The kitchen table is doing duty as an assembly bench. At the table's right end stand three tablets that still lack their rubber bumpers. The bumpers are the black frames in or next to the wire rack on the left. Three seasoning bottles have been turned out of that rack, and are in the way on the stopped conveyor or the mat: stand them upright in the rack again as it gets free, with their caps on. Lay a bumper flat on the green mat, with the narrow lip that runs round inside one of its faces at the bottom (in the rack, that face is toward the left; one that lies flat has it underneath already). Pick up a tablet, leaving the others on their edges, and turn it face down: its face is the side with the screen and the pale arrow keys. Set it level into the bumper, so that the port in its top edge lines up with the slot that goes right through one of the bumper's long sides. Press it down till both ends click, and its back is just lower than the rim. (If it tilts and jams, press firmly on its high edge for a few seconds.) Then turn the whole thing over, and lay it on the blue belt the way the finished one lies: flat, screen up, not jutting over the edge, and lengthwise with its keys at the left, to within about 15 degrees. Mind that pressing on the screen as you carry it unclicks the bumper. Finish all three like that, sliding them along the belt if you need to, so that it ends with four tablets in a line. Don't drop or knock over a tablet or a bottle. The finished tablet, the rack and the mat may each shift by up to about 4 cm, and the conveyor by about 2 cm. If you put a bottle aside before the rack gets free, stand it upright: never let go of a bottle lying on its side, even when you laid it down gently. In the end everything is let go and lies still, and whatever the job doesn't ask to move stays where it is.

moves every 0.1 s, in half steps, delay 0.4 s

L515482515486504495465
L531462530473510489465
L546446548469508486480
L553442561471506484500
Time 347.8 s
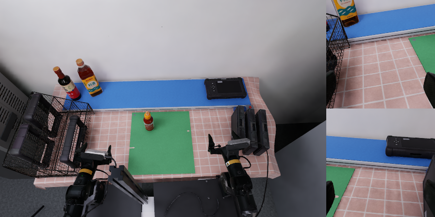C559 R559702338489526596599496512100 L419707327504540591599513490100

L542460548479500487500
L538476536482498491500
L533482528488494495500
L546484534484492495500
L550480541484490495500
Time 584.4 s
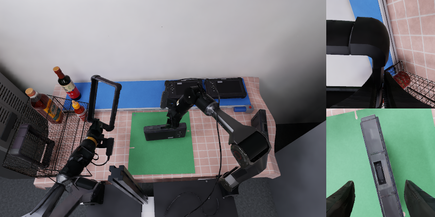C559 R499698351461592498512507599055 L422695347493558581473577443005

R496520498507482486500
R496522498507480486500
R496522498507480486500
R498516498503486490500
R500512496500492494500
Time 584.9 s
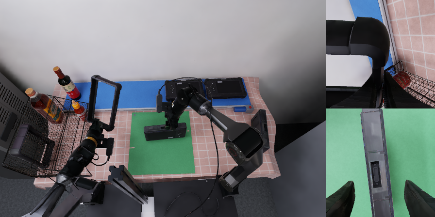C559 R498701352469595499500501600055 L422695347493558581473577443005

R502508496500496496500
R502508494
R502508494
R502506494
R502506496
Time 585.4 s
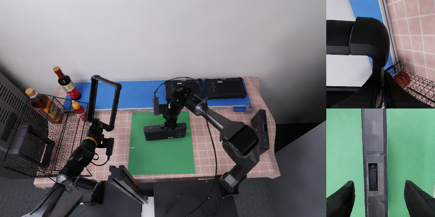C559 R497703352474597500492497600055 L422695347493558581473577443005

R502506496
R502506496
R502504496
R502504496
R502502498
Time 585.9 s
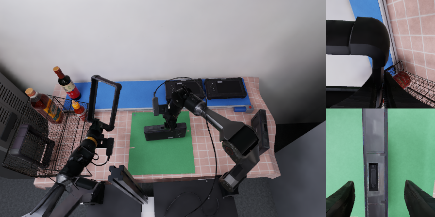C559 R497704352475597501491497600055 L422695347493558581473577443005

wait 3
R496518496
R492534492498500500500
R488546493
R488550499
R488550503
R490548505
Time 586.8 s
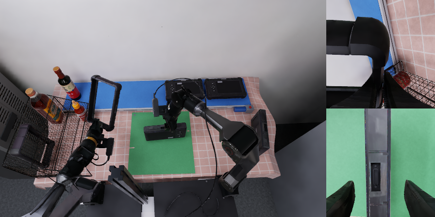C559 R497705351476597499490498599055 L422695347493558581473577443005

R490530505
R490512503
R490500503
R490498503
R492498504500502504460
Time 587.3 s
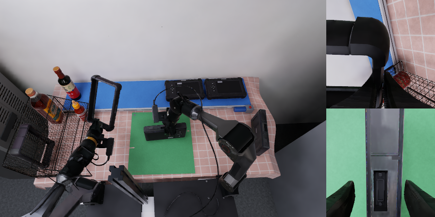C559 R497716350478597498489499599055 L422695347493558581473577443005

R492496504500502504460
R494496502500500504460
R494498502500500502465
R496498502500500502465
R496498502500500502465
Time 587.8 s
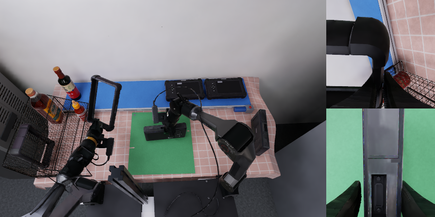C559 R497717350477597499489499599038 L422695347493558581473577443005

R496498502
R496498502
R496498502
R496498500
R500472502
R504446502
